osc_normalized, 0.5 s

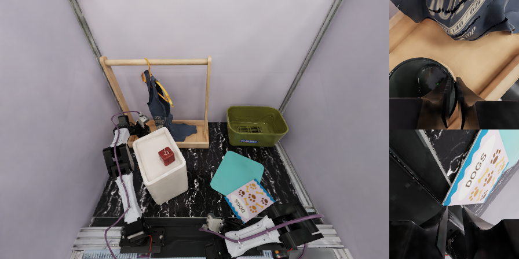R 49 -144 45, 67 -23 -71, 66 -25 71, 21. L 592 383 89, 62 -59 -52, -72 -69 -7, 8. Camera -115 55 869, 69 0 -73, -1 -100 -1

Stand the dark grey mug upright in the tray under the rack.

[-0.015, -0.105, 0.000, 0.000, -0.002, 0.338, 0.47, -0.002, -0.007, 0.001, -0.002, -0.003, -0.008, 0.39]
